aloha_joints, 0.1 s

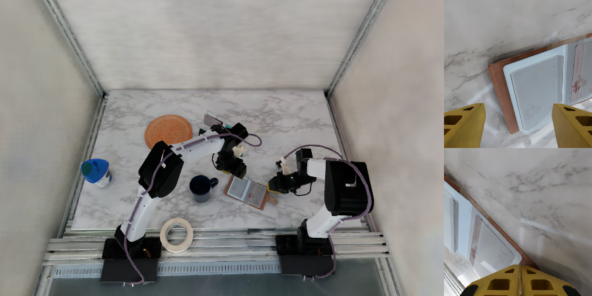R joints -2 94 35 -32 -41 -5, 220 -207 12, 3 65 -76, 1 -76 -65, 0. L joints -47 129 103 -59 17 -14, 268 -62 49, -17 -27 -95, -54 -78 32, 50. Camera -160 16 970, 51 -3 -86, -2 -100 2
[-0.812, 2.245, 1.802, -1.037, 0.298, -0.241, 0.54, -0.036, 1.644, 0.618, -0.563, -0.716, -0.082, 0.00]

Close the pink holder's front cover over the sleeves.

[-0.812, 2.266, 1.773, -0.997, 0.304, -0.240, 0.54, -0.023, 1.651, 0.617, -0.564, -0.696, -0.080, 0.00]
